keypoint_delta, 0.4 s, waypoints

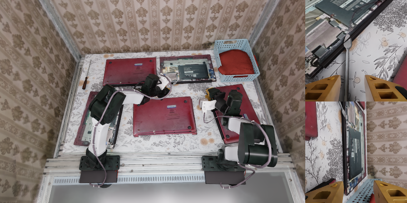R 248 857 518, -43 36 83, 0 -92 39, 31. L 36 927 602, 62 58 53, 65 0 -76, 27. Camera 976, -5 87 49, 100 5 0

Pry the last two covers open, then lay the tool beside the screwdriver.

R500500500500504498500496502 L497506508501493509506493502
